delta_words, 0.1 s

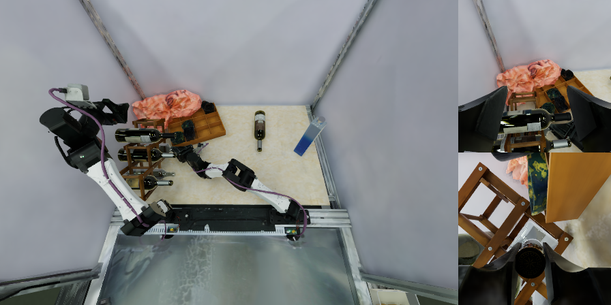R -338 900 510, -64 7 76, -5 99 -13, 28. L -426 467 454, 10 0 99, 99 -1 -10, 86. Camera 973, -2 88 47, 100 2 0

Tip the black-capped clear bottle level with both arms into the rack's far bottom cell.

R left 1 up 1 tipaway 0 close 28 L right 0 tipaway 0 open 1
